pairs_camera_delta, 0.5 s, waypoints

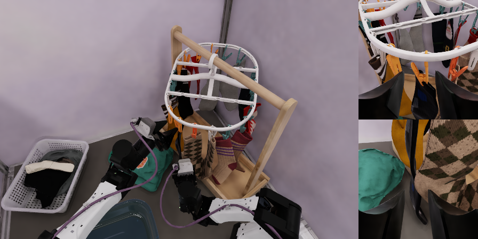R 16 194 942, -10 -70 71, 99 -15 -1, 32. L -35 23 807, 64 -71 29, 75 49 -44, 46. Camera 1013, -1 -67 -74

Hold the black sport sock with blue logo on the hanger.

R: position x=-15 y=-42 z=+14 rotation rx=+2.2 ry=-5.5 rz=+2.4 grip=-1 | L: position x=+18 y=-6 z=+31 rotation rx=-3.5 ry=-1.1 rz=+1.3 grip=-1
